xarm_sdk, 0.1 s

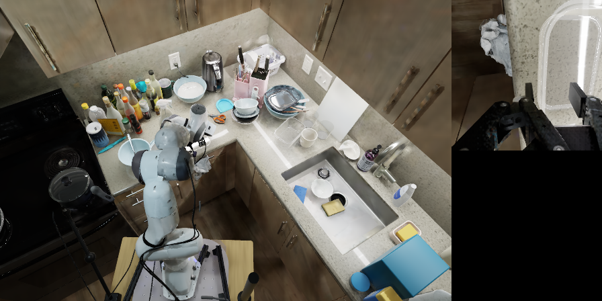R 647 -60 252, 16 8 -98, 88 43 17, 44. Camera -315 -212 1604, 55 0 -83, 1 -100 1
arm.set_servo_cartesian([647.2, -59.7, 251.7, 170.0, 0.0, 116.1])
arm.set_gripper_position(427)

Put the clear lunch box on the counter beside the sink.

arm.set_servo_cartesian([647.2, -59.0, 249.3, 170.1, 0.0, 116.4])
arm.set_gripper_position(426)
